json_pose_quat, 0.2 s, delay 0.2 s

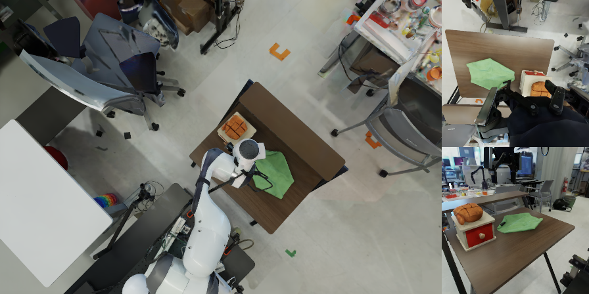R 640 190 268, -3 3 -100, -15 99 4, 89. Camera 511 167 1517, 8 9 -99, 73 -68 0
{"arm": {"position": [0.640, 0.190, 0.268], "rotation": [0.012, 0.075, -0.997, -0.018], "gripper": 0.089}}

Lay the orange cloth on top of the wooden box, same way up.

{"arm": {"position": [0.646, 0.193, 0.274], "rotation": [0.003, 0.090, -0.996, -0.026]}}
